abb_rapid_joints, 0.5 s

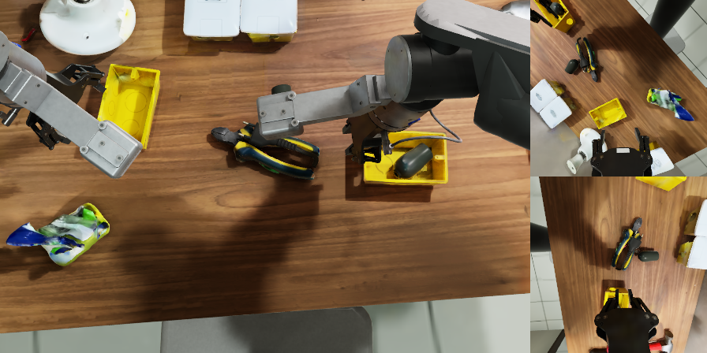R joints 107 41 -117 -105 42 46 50, 391 -106 90, 4 14 -99, 99 9 6, 20. L joints -108 64 112 -107 -8 5 -73, 411 240 125, 13 -11 -99, -80 57 -17, 70. Camera 153 -4 850, 24 1 -97, 2 -100 -1
T_ROB_R: MoveAbsJ [107.1,40.9,-116.8,-105.0,42.4,45.6,50.5], vmax, fine, tool0;
T_ROB_R: g_MoveTo 20.5;
T_ROB_L: MoveAbsJ [-108.2,64.0,112.0,-106.9,-8.2,5.0,-73.1], vmax, fine, tool0;
T_ROB_L: g_MoveTo 70.4;

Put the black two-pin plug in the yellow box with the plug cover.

T_ROB_R: MoveAbsJ [96.1,38.6,-104.6,-103.9,57.6,60.9,32.5], vmax, fine, tool0;
T_ROB_R: g_MoveTo 19.9;
